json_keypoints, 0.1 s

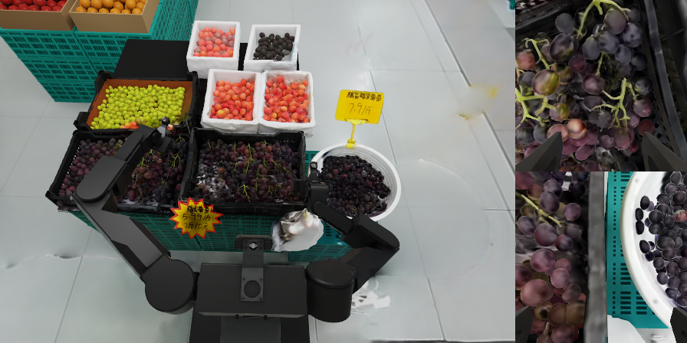R 444 -226 136, 56 0 -83, 0 -100 -1, 99. L 593 396 176, 31 -6 -95, -34 -94 -5, 57. Camera -103 1 1181, 51 -1 -86, 2 -100 2
{"right": {"points": [376.8, -226.3, 235.9, 443.8, -166.3, 136.7, 443.6, -285.2, 135.9]}, "left": {"points": [555.9, 403.1, 289.8, 579.7, 359.8, 173.9, 606.0, 431.6, 177.8]}}

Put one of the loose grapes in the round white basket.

{"right": {"points": [376.8, -226.2, 235.9, 443.9, -166.2, 136.7, 443.5, -285.1, 135.8]}, "left": {"points": [541.7, 362.5, 296.3, 567.7, 318.0, 182.2, 590.4, 385.5, 183.3]}}
